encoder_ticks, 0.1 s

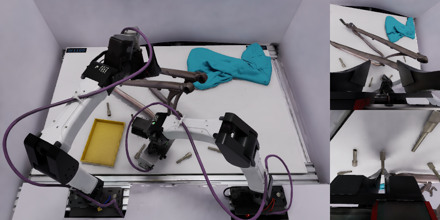R joints 66 119 90 -60 5 -83, 207 33 46, 9 -2 -100, 51 86 3, 9. L joints -27 87 91 -39 0 -27, 379 97 295, 73 -37 -58, -17 -91 38, 86. Camera -176 24 953, 51 1 -86, 0 -100 -2
2796,3397,3068,1363,2106,1105,9,1744,3043,3080,1604,2053,1741,86

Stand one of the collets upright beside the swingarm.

2803,3436,3048,1394,2111,1111,6,1744,3043,3080,1604,2053,1741,86
